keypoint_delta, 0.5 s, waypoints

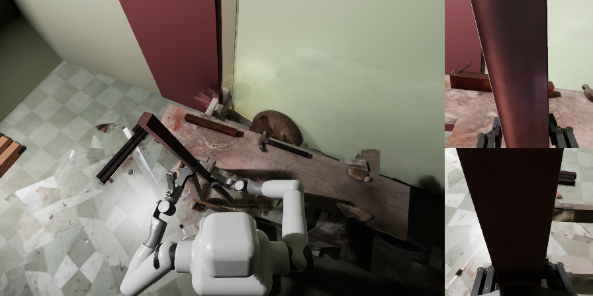R -106 1304 345, -80 50 34, 37 -4 93, 46. L -178 1021 360, 38 4 92, 91 -22 -36, 53. Camera 1174, -1 92 40, 100 1 0

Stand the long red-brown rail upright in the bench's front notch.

R505566494497453549464458463 L557536485497517501503491500
